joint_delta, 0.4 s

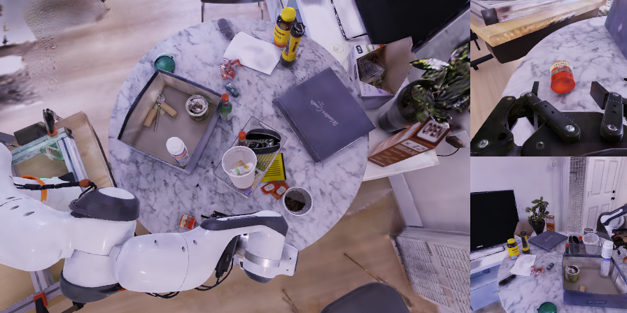R joints -46 75 13 -56 -6 66 7, 368 -282 49, -67 62 -42, 68 73 -1, 76. Camera 500 -288 942, 10 20 -98, 90 -44 0

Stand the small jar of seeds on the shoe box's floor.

R481432503316502616503499
